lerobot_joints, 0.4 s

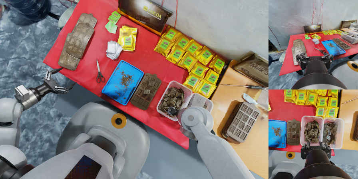R joints 59 47 -118 110 162 -34 42, 400 -232 109, 1 0 -100, 9 -100 0, 50. L joints 115 -80 -74 -136 -14 34 46, 296 330 122, 78 -22 -59, -27 -96 0, 102. Camera 355 -19 895, 6 3 -100, 50 -87 0
{"right_j1.pos": 58.8, "right_j2.pos": 47.5, "right_j3.pos": -118.2, "right_j4.pos": 110.5, "right_j5.pos": 162.2, "right_j6.pos": -33.9, "right_j7.pos": 42.2, "right_grip.pos": 49, "left_j1.pos": 115.1, "left_j2.pos": -79.9, "left_j3.pos": -74.1, "left_j4.pos": -135.6, "left_j5.pos": -13.6, "left_j6.pos": 34.0, "left_j7.pos": 45.6, "left_grip.pos": 100}

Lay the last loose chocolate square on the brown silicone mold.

{"right_j1.pos": 52.7, "right_j2.pos": 49.1, "right_j3.pos": -118.2, "right_j4.pos": 108.3, "right_j5.pos": 158.6, "right_j6.pos": -30.6, "right_j7.pos": 39.8, "right_grip.pos": 40, "left_j1.pos": 115.1, "left_j2.pos": -79.9, "left_j3.pos": -74.1, "left_j4.pos": -135.6, "left_j5.pos": -13.6, "left_j6.pos": 34.0, "left_j7.pos": 45.6, "left_grip.pos": 100}
